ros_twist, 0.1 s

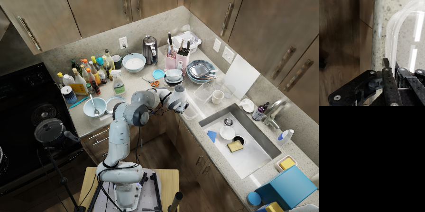R 563 -398 201, 8 -14 -99, 53 -83 16, 7. Camera -315 -212 1604, 55 0 -83, 1 -100 1

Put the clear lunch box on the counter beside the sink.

twist: {linear: {x: -0.001, y: 0.003, z: -0.037}, angular: {x: 0.03, y: 0.01, z: -0.02}}
gripper: {position: 0.000}
